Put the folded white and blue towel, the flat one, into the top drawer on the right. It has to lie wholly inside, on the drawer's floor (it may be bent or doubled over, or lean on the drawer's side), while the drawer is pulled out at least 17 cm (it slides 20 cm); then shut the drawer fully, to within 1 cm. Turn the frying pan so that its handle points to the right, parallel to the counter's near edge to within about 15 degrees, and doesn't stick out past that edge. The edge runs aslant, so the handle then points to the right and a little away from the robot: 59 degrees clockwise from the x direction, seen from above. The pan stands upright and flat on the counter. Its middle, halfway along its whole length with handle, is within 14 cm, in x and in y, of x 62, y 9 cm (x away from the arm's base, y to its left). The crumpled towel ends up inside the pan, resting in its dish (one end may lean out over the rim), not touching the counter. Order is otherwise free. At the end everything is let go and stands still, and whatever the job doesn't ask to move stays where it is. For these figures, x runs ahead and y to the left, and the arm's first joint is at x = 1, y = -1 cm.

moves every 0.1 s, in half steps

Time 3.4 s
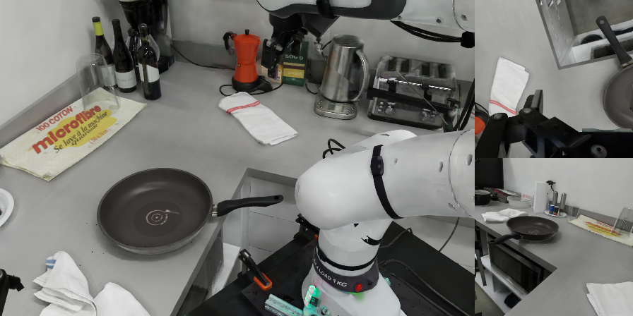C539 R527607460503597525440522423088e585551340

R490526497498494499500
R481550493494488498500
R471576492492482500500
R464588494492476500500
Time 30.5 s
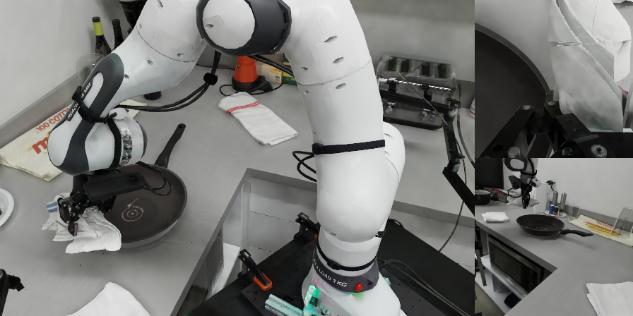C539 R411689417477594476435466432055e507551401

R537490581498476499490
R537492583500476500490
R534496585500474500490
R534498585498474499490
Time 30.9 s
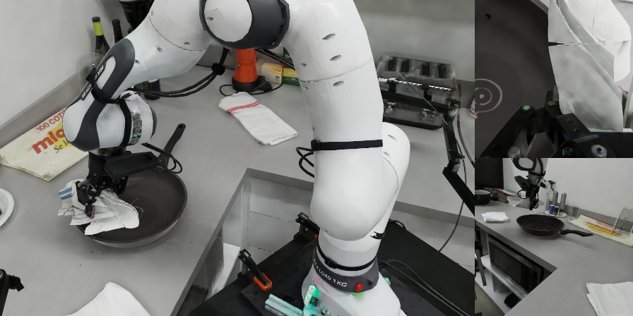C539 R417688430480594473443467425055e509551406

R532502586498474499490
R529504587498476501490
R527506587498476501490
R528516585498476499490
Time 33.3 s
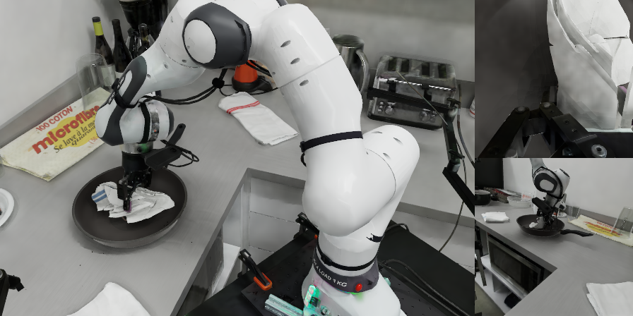C539 R428712457489594468463466414066e503569425

R492508500501500504527
R491506502501502504518
R491504502501502504509
R494502500
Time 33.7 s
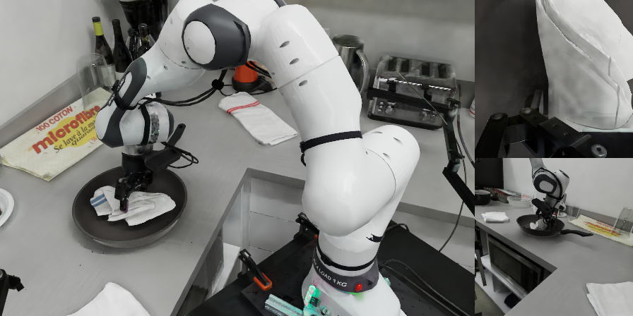C539 R427713457487594468463466413088e502570426

R496500501
hold
hold
hold
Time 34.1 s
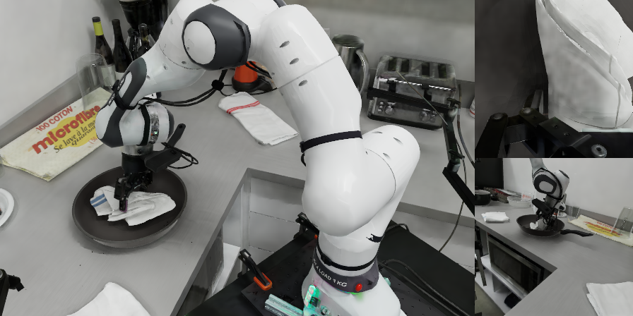C539 R427713457486594468463465414088e502570426

hold
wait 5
R503470505
R505440510
R510394517
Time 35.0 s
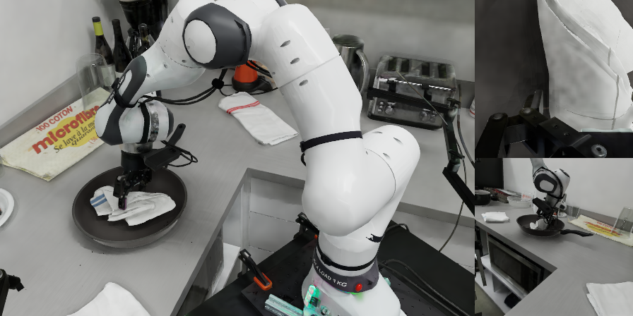C539 R426711459485594469464466413088e504569425

R520358518
R549344518493490494500
R580346519490482491500
R608390514486470490493
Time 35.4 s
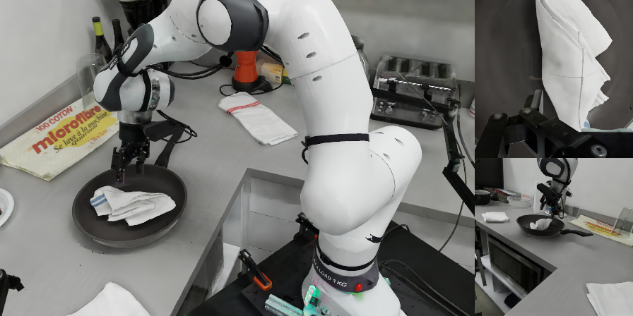C539 R428690463485593466468463413087e510560423

R624432508484462489493
R610470500486466490495
R609494496486464490500
R610502494484458489500
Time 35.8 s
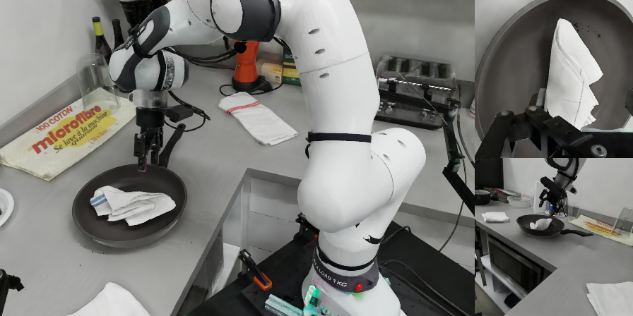C539 R442685465493590457483457411081e516557424

R590500492486466490500
R592500497484464491492
R597502503482458491492
R604502507480452490491
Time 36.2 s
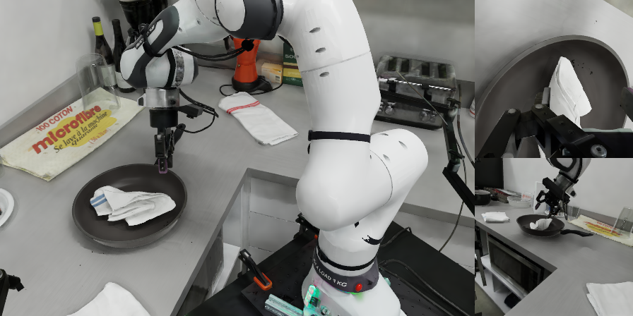C539 R454685464504587450499450413073e518558426

R607504512480450490500
R604504513478450490494
R601504512478448490500
R598502513478448490495
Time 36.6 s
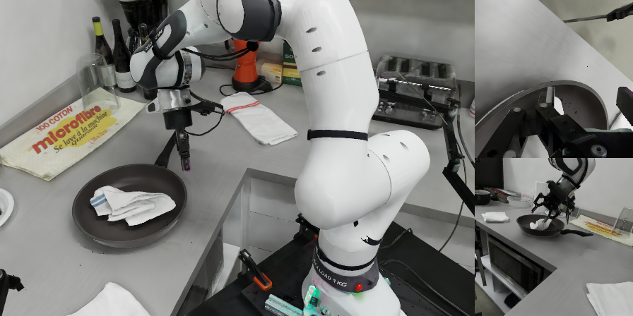C539 R468686465518581444520441422066e518560430

R596502515478448490500
R596500515478448490495
R595500517478448490500
R595498517478450490495
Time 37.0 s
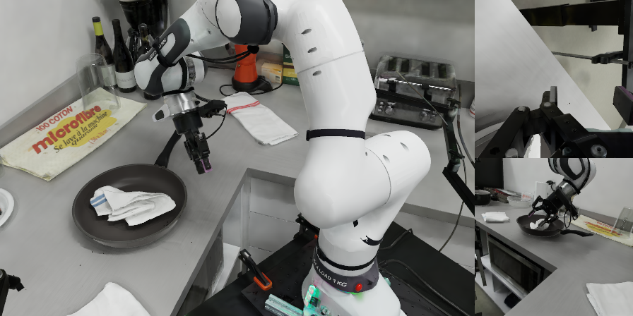C539 R481688466534575443538433436061e518564433

R593498516478450490500
R593496516479450488495
R593494516479448488500
R593494516479448488495
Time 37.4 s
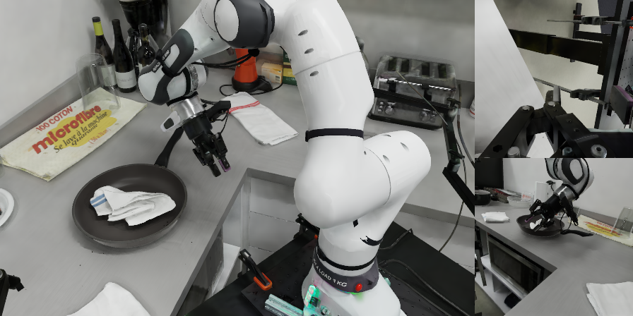C539 R493689468550568446551427455055e517566435

R591492516478448490500
R592492514478448490495
R595490510479448488500
R595490508479448488495
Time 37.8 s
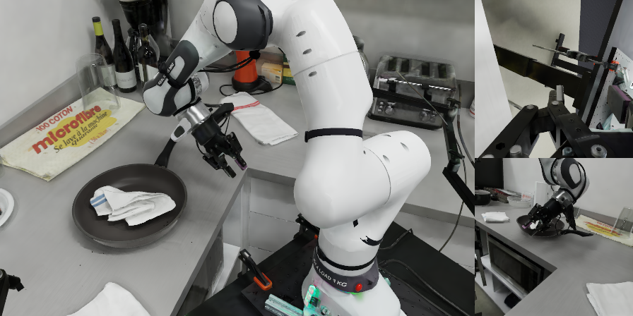C539 R505691470564561454559422478049e517567435

R596488507480448488500
R596488507480448488495
R597488509480448490500
R597486509481448493494
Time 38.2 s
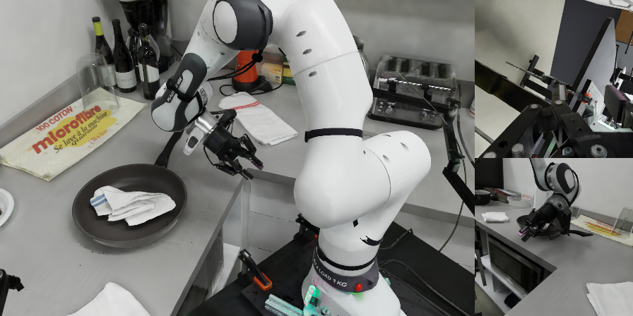C539 R517692471577553465558419503044e517567435

R599486512483448495500
R601484512483448495493
R605482511484448498500
R607482512484448498494
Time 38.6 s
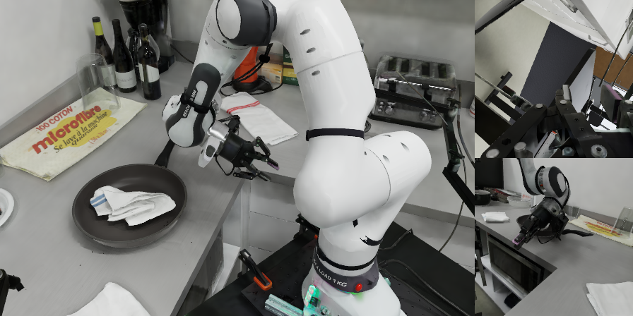C539 R529694473585549480553419526037e519564434

R611482511482448497500
R613482512482448497493
R615484512482450497500
R587482508488462499500
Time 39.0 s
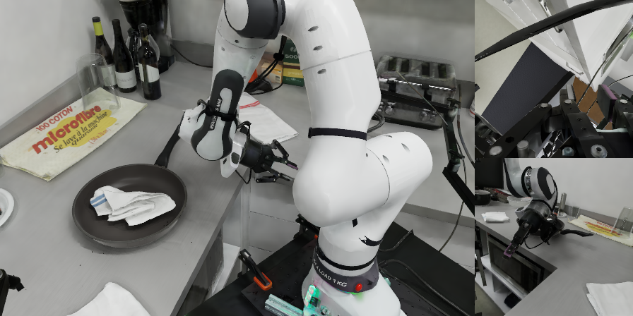C539 R544695475589546496543423547030e522560432

R585490508492466498492
R584498512492464498492
R586504512493464496494
R587520510497468495500
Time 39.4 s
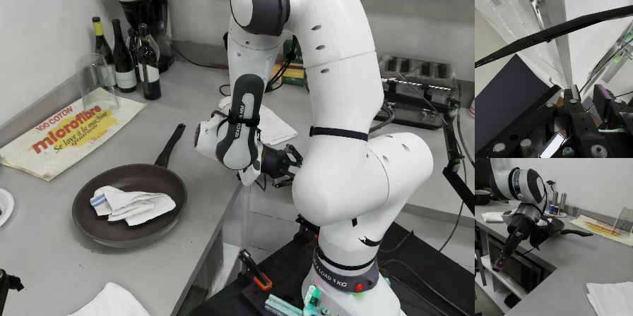C539 R555698476589545508533425557021e525559432

R583534509499472496500
R580546510504476495500
R562538509505482495500
R549550510510488495500
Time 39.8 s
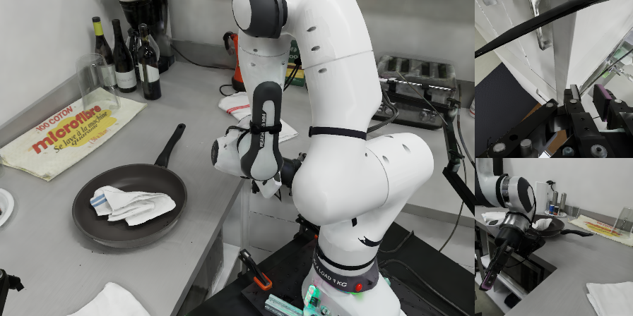C539 R565704476588544518524425562021e526561435

R538554511514492496500
R533554516514492496500
R530552519514494496500
R525542522514494496500
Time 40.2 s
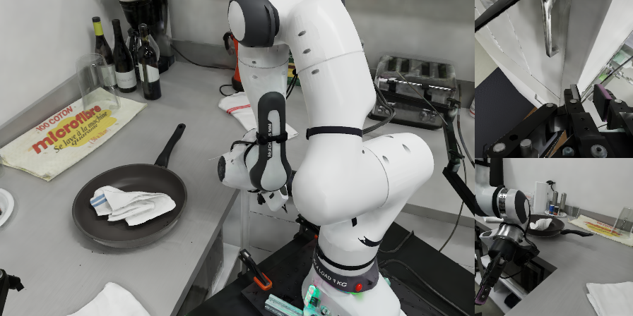C539 R569712475588542521522423560021e524568440

R521534523514494496500
R516526523514496496500
R512520524511496497500
R512516524511496497500
